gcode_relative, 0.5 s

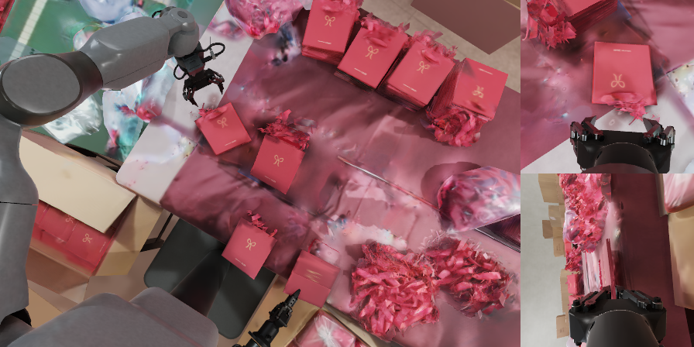R 184 -270 26, 93 -19 -31, -30 6 -95, 10. L 561 301 42, -14 -22 -96, -86 51 1, 89. Camera 367 -16 951, 8 5 -100, 53 -85 0

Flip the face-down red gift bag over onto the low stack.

T1 G91 G1 X4.9 Y2.0 Z51.5 A-0.1 B0.2 C0.1 S0.0
